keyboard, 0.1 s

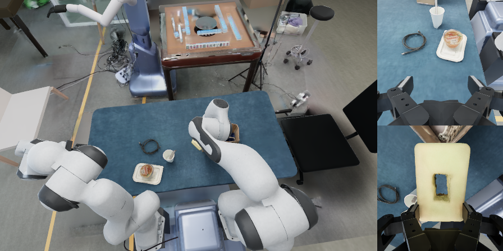R 32 962 453, -27 96 -11, 71 12 -69, 62. L -575 1012 381, 70 71 9, 13 -1 -99, 85. Camera 1233, -2 86 50, 100 3 0

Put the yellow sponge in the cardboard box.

R> d7 w8 k1 e4 j1
